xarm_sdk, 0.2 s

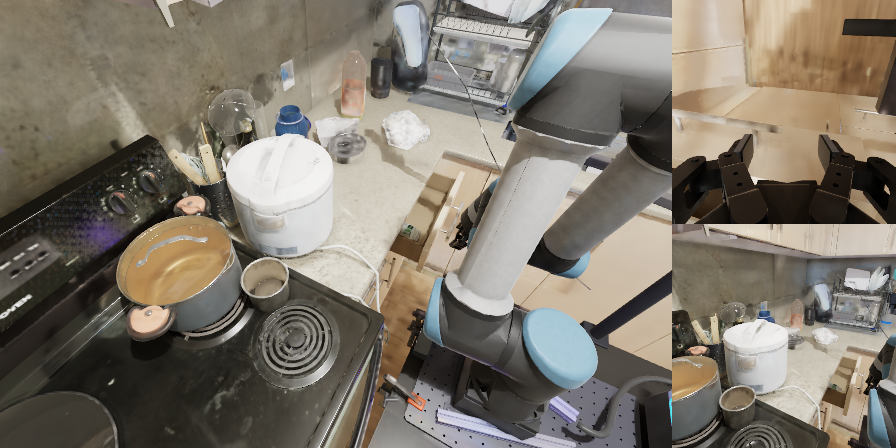R 193 -379 131, 20 -25 -95, 0 97 -26, 58. Camera 222 343 885, 32 -58 -75, -88 -48 0
arm.set_servo_cartesian([192.8, -379.3, 131.4, -164.8, 11.2, -177.0])
arm.set_gripper_position(582)

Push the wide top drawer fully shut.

arm.set_servo_cartesian([191.0, -380.4, 119.5, -165.3, 11.3, -177.0])
arm.set_gripper_position(583)
